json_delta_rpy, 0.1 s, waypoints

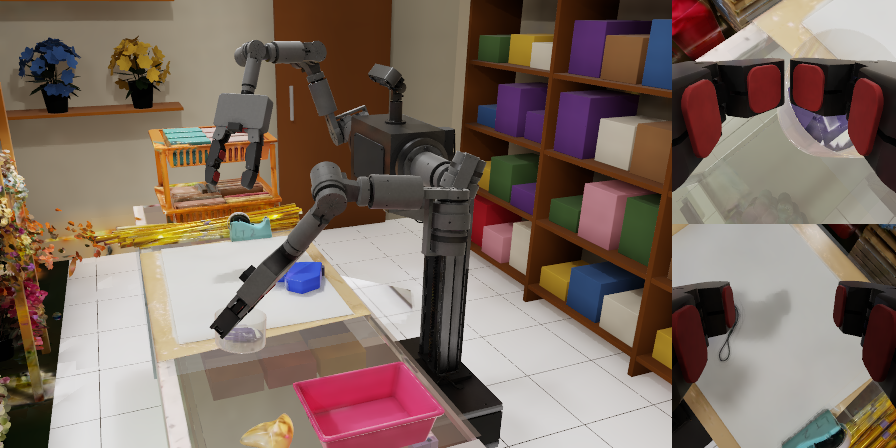R 594 -109 296, 33 39 -86, 77 -64 0, 106. L 727 452 101, 46 -42 -78, -68 -73 -1, 2. Base. Head 0 50. Camera 910 1747 832, -32 -88 -34, -94 34 0

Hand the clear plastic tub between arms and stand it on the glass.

{"right": {"position": {"x": 0.1, "y": 0.0, "z": 0.0}, "rotation": {"roll": -0.1, "pitch": -0.3, "yaw": 0.2}}, "left": {"position": {"x": -10.5, "y": 53.5, "z": -18.8}, "grip": 0.00}, "base": {"forward": 0.0, "left": 0.0, "turn_left": 0.2}, "head": {"pan": 0.0, "tilt": -0.1}}
